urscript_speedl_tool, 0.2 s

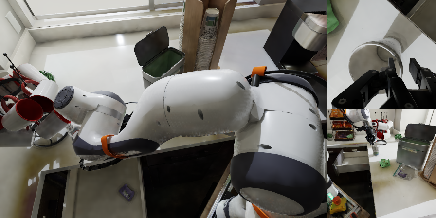R -191 671 355, 19 96 19, -63 27 -73, 29. Camera 789, -1 81 59, 100 1 0

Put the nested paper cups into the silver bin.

speedl(in_tool([0.000, 0.000, 0.052, 0.00, 0.00, 0.00]), a=5)
rq_move(170)
